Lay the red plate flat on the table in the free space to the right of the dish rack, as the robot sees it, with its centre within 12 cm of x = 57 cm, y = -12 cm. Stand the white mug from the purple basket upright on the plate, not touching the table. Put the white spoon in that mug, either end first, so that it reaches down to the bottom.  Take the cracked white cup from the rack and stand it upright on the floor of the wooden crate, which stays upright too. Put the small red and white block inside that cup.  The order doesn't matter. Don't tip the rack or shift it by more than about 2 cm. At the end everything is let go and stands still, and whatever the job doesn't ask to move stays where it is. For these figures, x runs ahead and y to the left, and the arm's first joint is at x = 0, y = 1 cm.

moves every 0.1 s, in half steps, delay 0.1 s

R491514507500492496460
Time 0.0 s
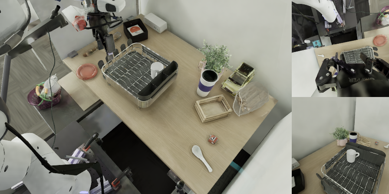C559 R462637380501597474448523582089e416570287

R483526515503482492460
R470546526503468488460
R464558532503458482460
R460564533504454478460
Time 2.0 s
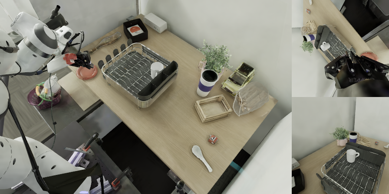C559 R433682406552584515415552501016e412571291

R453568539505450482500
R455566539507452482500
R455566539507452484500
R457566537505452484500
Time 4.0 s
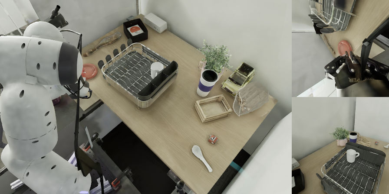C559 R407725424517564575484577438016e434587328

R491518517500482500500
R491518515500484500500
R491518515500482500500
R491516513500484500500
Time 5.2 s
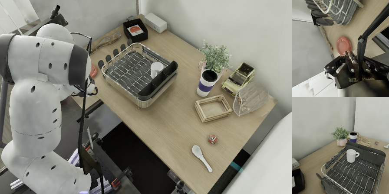C559 R405729426507563577495577437016e437590332

hold
hold
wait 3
R500520504
R500540506
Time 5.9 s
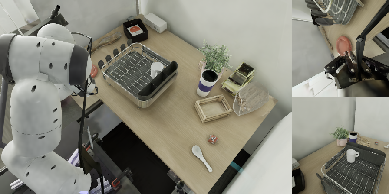C559 R405730427506564577495577437016e438591333

R501540508
R501540510
R501534514
R501528516
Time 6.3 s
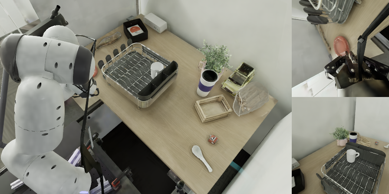C559 R405736427505565576495576435016e439595336

R503524520
R502520524e521530519
R504514526e521528517
R504510524
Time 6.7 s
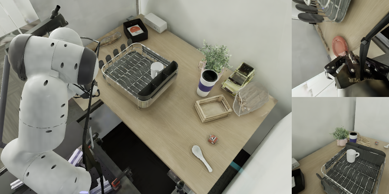C559 R404739429505565576495576436016e440598339

R506506523
R507506521
R507506521
R507506517
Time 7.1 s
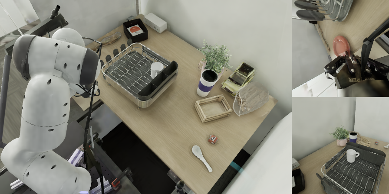C559 R404739432505564577495577436016e441599340

R505506510
R506510506500502500484
R506514502500502500484
R506512502500502500487
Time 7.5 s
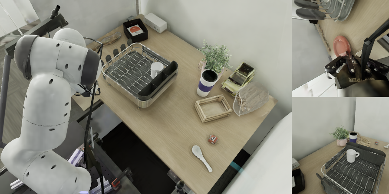C559 R404739433505564577495577437011e441600340

R506510500500502498490
R506510498500502498491
R506510498500502498491
R506510498
R506510498
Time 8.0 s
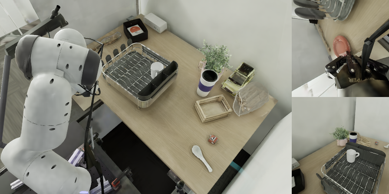C559 R404739434505563577496577437009e442601341

R506510496
R504510496
R504510496
R504510496
R504494496
R502478498
R500460498
R498444496
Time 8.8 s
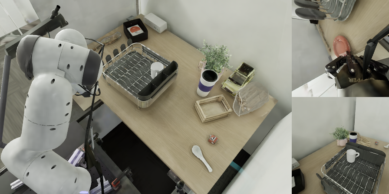C559 R405739434506563578496578437009e442600340

R495408488
R493376479
R496344472504506498491
R501324462508510497493e427376369
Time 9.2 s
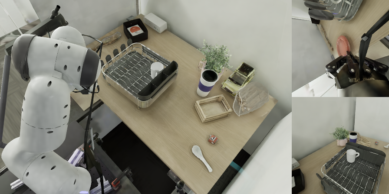C559 R404731435505564577494577437007e441596337

R503360458508510495494
R511358455511512493494
R517356451513518491495
R527344452515526493495
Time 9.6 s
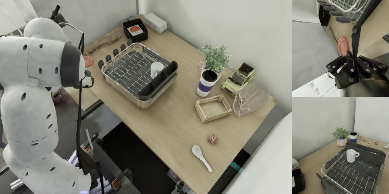C559 R403711433510560579491580441006e433583322

R536332450517532491495
R531368454513524491495
R554390444513522491495
R579410433511522493495
